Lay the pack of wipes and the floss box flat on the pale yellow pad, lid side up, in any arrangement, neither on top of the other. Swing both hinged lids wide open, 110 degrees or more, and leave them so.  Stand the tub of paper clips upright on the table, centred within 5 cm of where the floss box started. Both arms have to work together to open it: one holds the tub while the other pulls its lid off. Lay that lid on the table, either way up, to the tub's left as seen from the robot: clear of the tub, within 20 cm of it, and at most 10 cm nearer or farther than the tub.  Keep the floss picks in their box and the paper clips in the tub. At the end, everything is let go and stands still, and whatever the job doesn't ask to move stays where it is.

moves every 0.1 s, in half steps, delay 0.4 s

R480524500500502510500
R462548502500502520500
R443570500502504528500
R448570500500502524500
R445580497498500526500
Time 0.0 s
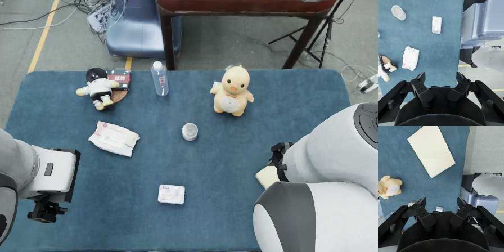C566 R550637272500600499504499400085e557553154 L428639269498600498500498400085e432552153

R438584500498500530500
R432590502498500533500
R447576501497500528500
R447578501497500528500
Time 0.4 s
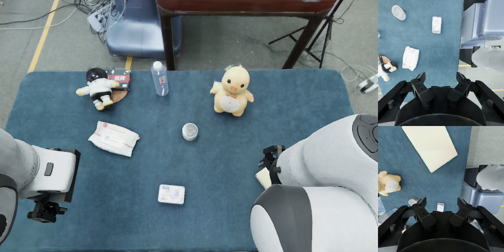C566 R545642272490600501501501400085e558552155 L428639269498600498500498400085e432552153

R442580502499500529500
R434588502501500533500
R448576500498500526500
R450582498497500525500
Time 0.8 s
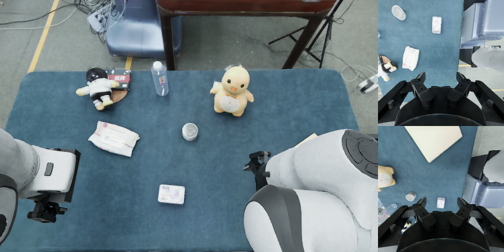C566 R537652272477597501500501400085e561551159 L428639269498600498500498400085e432552153

R446582500498500526500
R439590503500502530500
R454580499499500522500
R457586498498500520500
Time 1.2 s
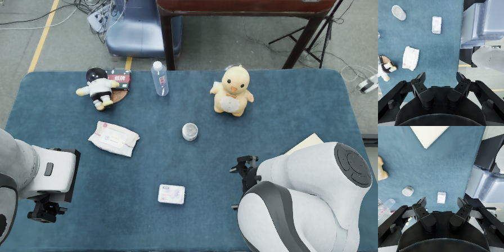C566 R529661273463593502498501400085e564548166 L428639269498600498500498400085e432552153

R453586500498502520500
R449588502500502524500
R462580505498500516500
R469576509499500512500
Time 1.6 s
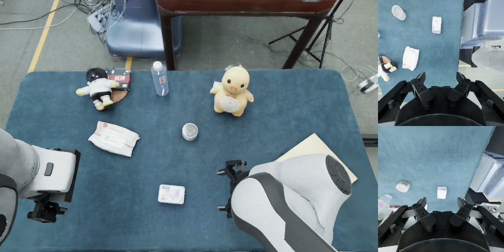C566 R521670273449586503497501400085e566546178 L428639269498600498500498400085e432552153

R472566514500500510500
R469558515500500510500
R472552512500498510500
R476546510499498509500
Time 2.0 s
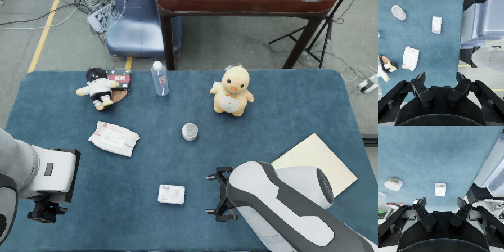C566 R513679271438578504495500400085e563545191 L428639269498600498500498400085e432552153

R480540510500498507500
R484536508500500507500
R484534508501500506500
R484534505501500506500
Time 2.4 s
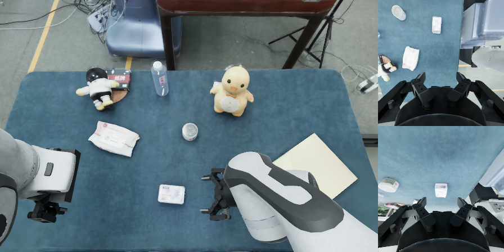C566 R509685272434575505493500400085e557545201 L428639269498600498500498400085e432552153

R484534505501498506500
R486530505
R491526506
R494522505
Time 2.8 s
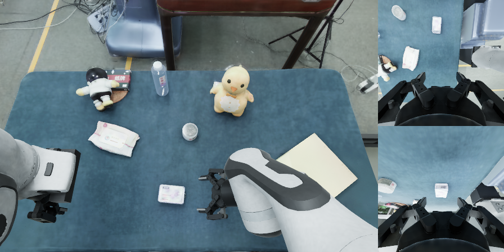C566 R507688272431572505493500400085e554546206 L428639269498600498500498400085e432552153

R494518505
R495516504
R496516502
R499514502
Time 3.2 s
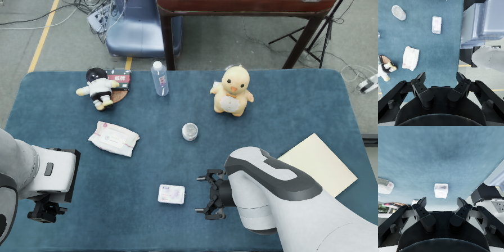C566 R506690272430571505493500400085e552546209 L428639269498600498500498400085e432552153

R499508502
hold
hold
R500496500
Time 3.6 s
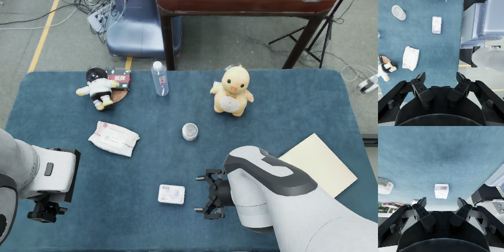C566 R505691273429571505494500400085e550547211 L428639269498600498500498400085e432552153

R501494498
R500496497
R500496497
R500496497
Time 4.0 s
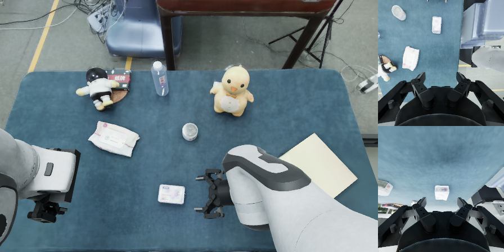C566 R505692273430571504494500400085e549547212 L428639269498600498500498400085e432552153

R500496497
R500496497
R500496497
R500496497
R500496497
R500496497
R500496497
R500496497
R500496497
R500496497
R500496497
R501498496
R501498496
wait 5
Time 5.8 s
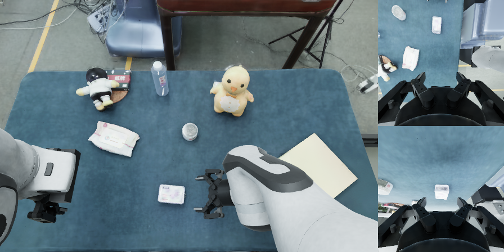C566 R505692273429570504494500400085e549547212 L428639269498600498500498400085e432552153

R480522503498502499500
R462540505498504499500
R450554504498504499500
R450568501
R456574505497498493500
R462570515497496493500
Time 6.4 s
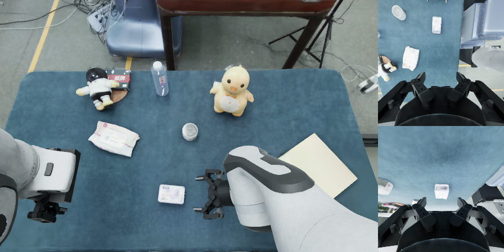C566 R504692273428570506492500400085e549547212 L428639269498600498500498400085e432552153

R469562519497496493500
R473554520498496496500
R479544519
R478540516
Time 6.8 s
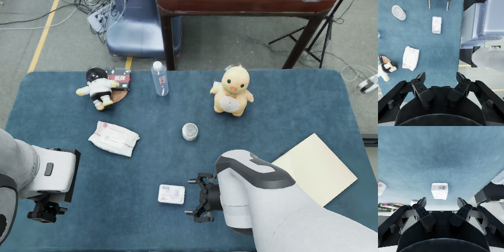C566 R498696271428569508490501401085e544549215 L428639269498600498500498400085e432552153

R479540515
R478540514
R476542512
R478540514
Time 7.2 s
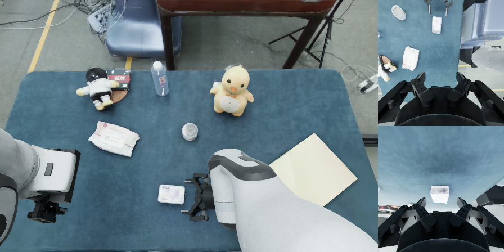C566 R495700272429570507490500400085e539551220 L428639269498600498500498400085e432552153

R482536511
R486532512
R489530512
R489528512
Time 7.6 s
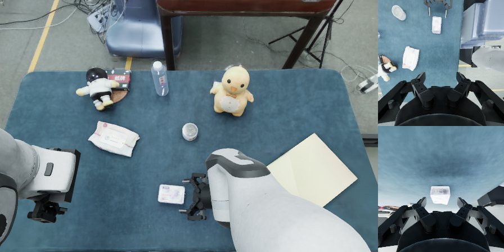C566 R493702272429570507490500401085e538552221 L428639269498600498500498400085e432552153

R489526512
R491526509
R496524505
R500518500
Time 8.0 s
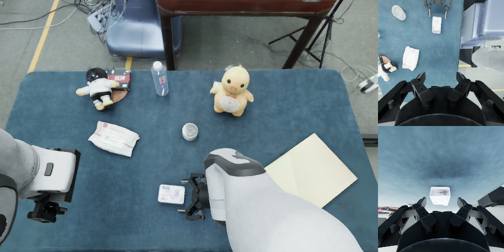C566 R492703273429570507490500400085e536553222 L428639269498600498500498400085e432552153

R503510500
hold
R501492498
R500490500
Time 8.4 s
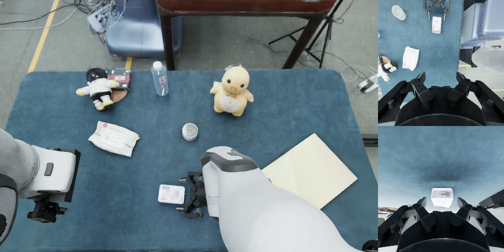C566 R491705274429570506491500400085e534555225 L428639269498600498500498400085e432552153

R500490500
R500490500
R500490500
R500490500
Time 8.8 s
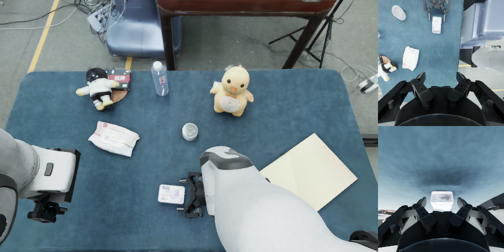C566 R491707274430571505492499400085e532556226 L428639269498600498500498400085e432552153

R500490500
R501490498
R502492497
R504496495
R505498494
R506500492
R506500495
R505500496
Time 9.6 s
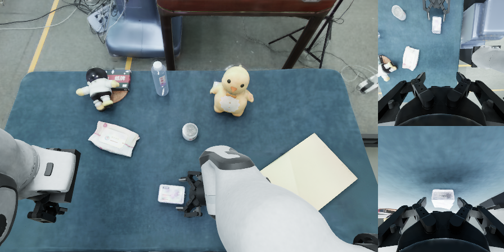C566 R491706275429570506492500400085e533556226 L428639269498600498500498400085e432552153

hold
hold
hold
hold
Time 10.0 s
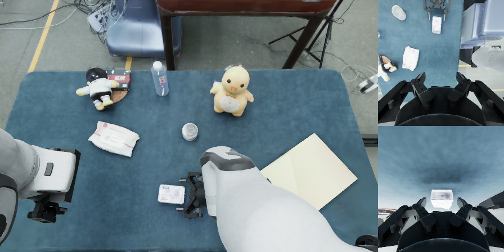C566 R491706274429570506492500400085e533555225 L428639269498600498500498400085e432552153

R500502503500500500460
R502502501500500500460
R502502501500500500460
R502502501500500500460
R500502500500500500460
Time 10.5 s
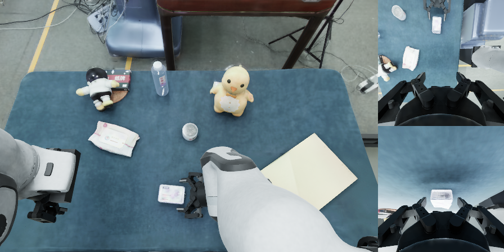C566 R491706274429570506491500400085e533555225 L428639269498600498500498400085e432552153

R500502500498500499460
R500502500500500500460
hold
hold
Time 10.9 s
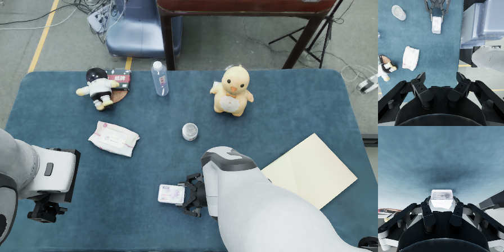C566 R491706274429570506491500400056e534555225 L428639269498600498500498400085e432552153

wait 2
R503460500
R507418500
R536408499
R561406497500498500490
R569426493
R584452490
R591474487497498500490
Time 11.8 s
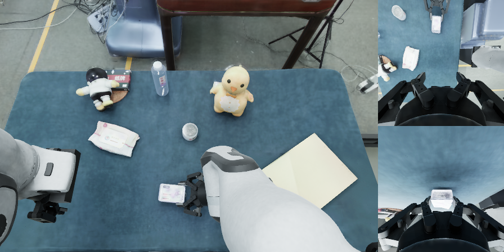C566 R492703275430571506491500400056e536553223 L428639269498600498500498400085e432552153

R594488487494496501490
R568492488493496503490
R567490489495496504490
R570490492495494504490
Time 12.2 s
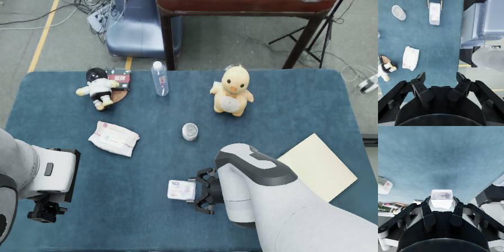C566 R502693276430571508491502400056e546548214 L428639269498600498500498400085e432552153

R580488492496494502490
R565486493498496503490
R569486493498496503490
R572486493498494503490
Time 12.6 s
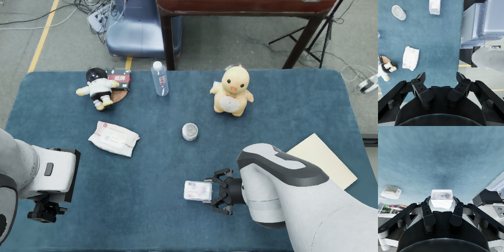C566 R515693275430571507492501400056e551547213 L428639269498600498500498400085e432552153

R583486491498492503490
R567488497499494504490
R572486500499494504490
R576488504500492503490
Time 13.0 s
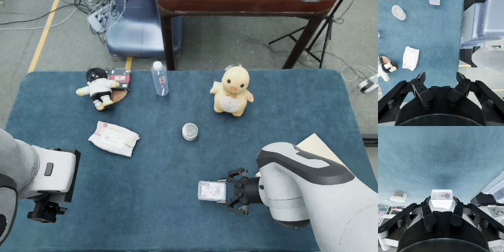C566 R527693275431572506493501400056e555547213 L428639269498600498500498400085e432552153

R588490505499492502490
R572494506499492502490
R578498505499492502490
R583502501497490500490
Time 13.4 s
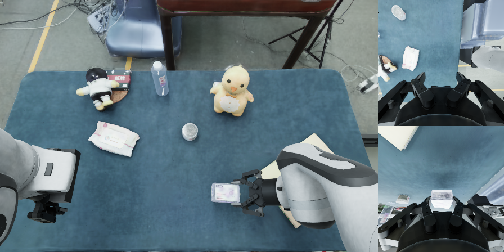C566 R538693273430571505493500400056e558547213 L428639269498600498500498400085e432552153

R597508499496488499490
R582510500494490498490
R587514499494490498490
R591514497494488498490
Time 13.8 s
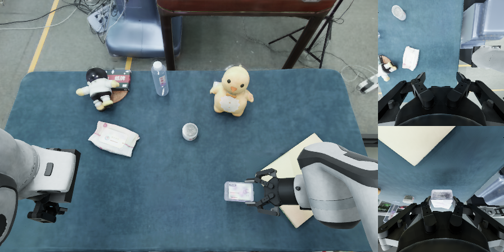C566 R548690274429570506493502400056e561547213 L428639269498600498500498400085e432552153

R601514497494488498490
R587514496493488500490
R591514497491488499490
R594514494491488499490
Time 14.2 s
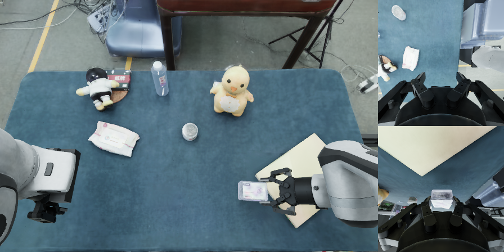C566 R560690274429570506494503400056e563548215 L428639269498600498500498400085e432552153

R602514495491488499490
R586512494491488499490
R590512491491488499490
R593512491491488499490
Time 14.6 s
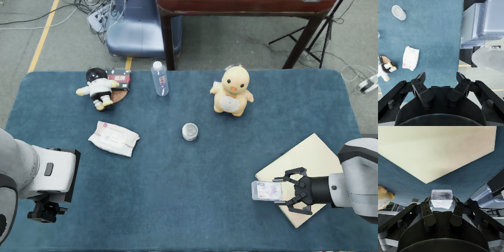C566 R571690275429570506495503400056e565550220 L428639269498600498500498400085e432552153

R603512491491488499490
R587512492491488499490
R591518490491488499490
R589524490491486499490
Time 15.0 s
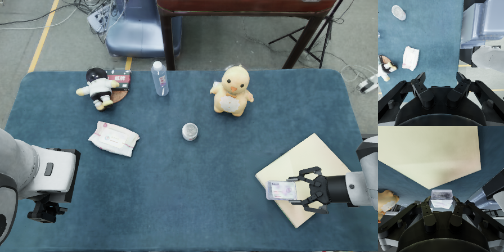C566 R583690275429570505496503400056e567553225 L428639269498600498500498400085e432552153

R584526490490486500490
R567542489490488500490
R544552490490488500490
R526558492490488500490
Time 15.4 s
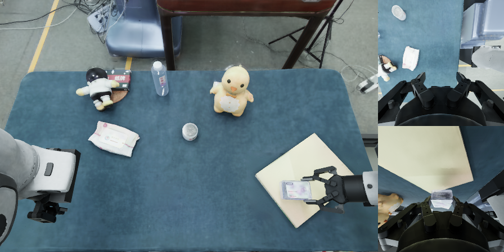C566 R595690275429570505497504400056e571556231 L428639269498600498500498400085e432552153

R514554495492490501490
R511542498493492503490
R512536504494494501490
R513532507
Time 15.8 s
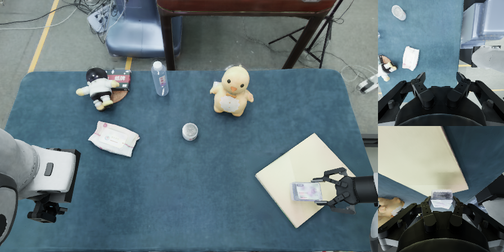C566 R603693274430571503499503400056e574561237 L428639269498600498500498400085e432552153

R511530508
R511532508
R513528507
R513530507
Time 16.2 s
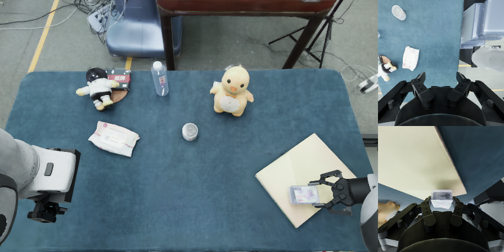C566 R604698273429571499501501400056e575564241 L428639269498600498500498400085e432552153

R513530507
R511526508
R511524508
R511520508
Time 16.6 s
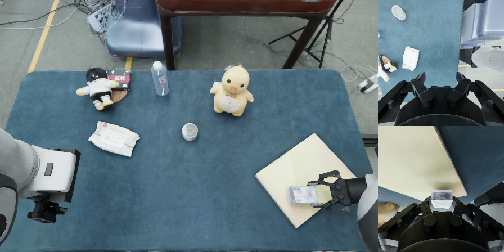C566 R603700273429570499502500400056e576566242 L428639269498600498500498400085e432552153

R511518508
R513518507
R513518507
R513518507
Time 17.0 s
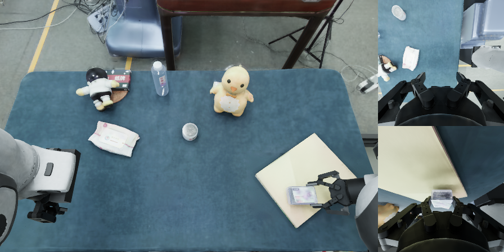C566 R603702273429570499502500400056e576567243 L428639269498600498500498400085e432552153

R509514504
R503508502
hold
hold
hold
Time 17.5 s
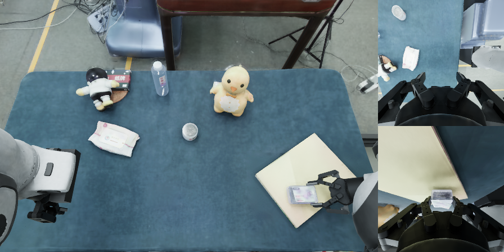C566 R605703274429571498502500400056e576568244 L428639269498600498500498400085e432552153

R500502500500500500516
R500502500500500500516
R500502500500500500516
R500502500500500500512
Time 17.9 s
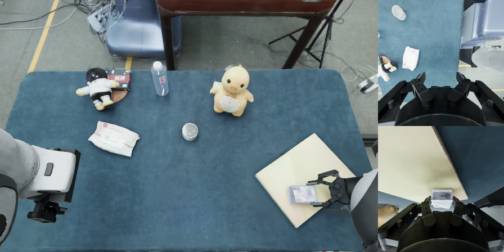C566 R605704274429570498503500400056e577569245 L428639269498600498500498400085e432552153

hold
R500496500
R500494500
R500494500
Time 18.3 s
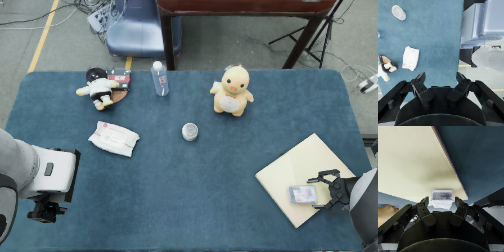C566 R605704274429570498503499400072e577569246 L428639269498600498500498400085e432552153

R500494500
R500494500
R500494500
R499480502
R499466502
R499468502
R498470499
R495476494
R493482490
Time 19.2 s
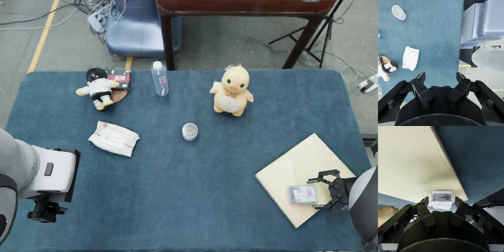C566 R605704274429570498503500400072e577570246 L428639269498600498500498400085e432552153

R491486489
R492488487
R492488487
R492488487
